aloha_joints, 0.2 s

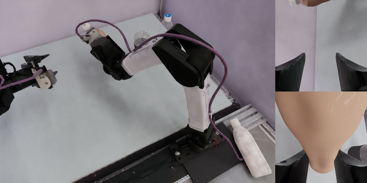R joints 28 110 61 23 38 -16, 477 -174 105, 92 -20 -34, 0 -85 52, 43. L joints -16 101 60 19 49 75, 439 69 180, 38 -90 -24, -56 -1 -83, 59. Camera -119 -2 700, 50 -25 -83, -44 -90 0
[-0.272, 1.764, 1.049, 0.332, 0.855, 1.318, 0.69, 0.495, 1.921, 1.063, 0.395, 0.660, -0.286, 0.49]

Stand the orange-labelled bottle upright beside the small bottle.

[-0.275, 1.744, 1.043, 0.314, 0.863, 1.329, 0.69, 0.523, 1.953, 0.987, 0.701, 1.005, 0.173, 0.00]
